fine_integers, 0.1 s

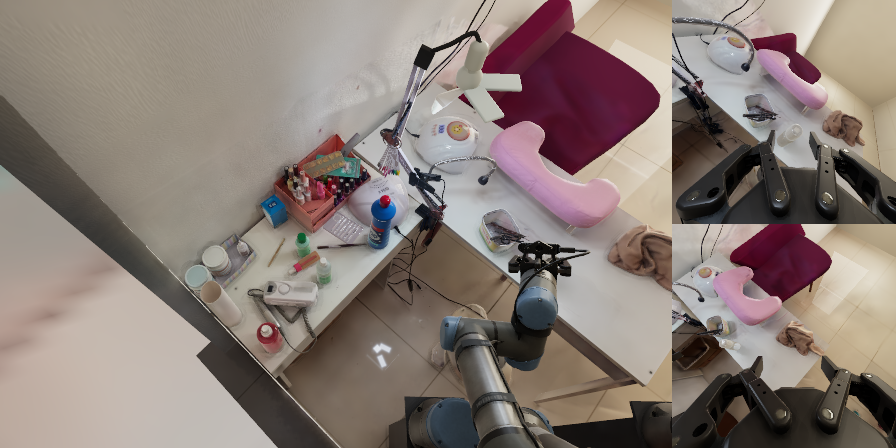R 379 -365 417, 46 0 -89, -1 -100 0, 87. L 409 43 224, 67 -40 -62, -20 -91 37, 54. Camera -54 558 1281, 46 2 -89, 2 -100 -1
37859,-36501,41661,30475,-153,7517,8734,40886,4308,22394,25007,-636,10496,5449

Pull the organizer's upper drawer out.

37859,-36501,41666,30475,-153,7518,8735,40525,5049,23296,24468,130,11123,5482
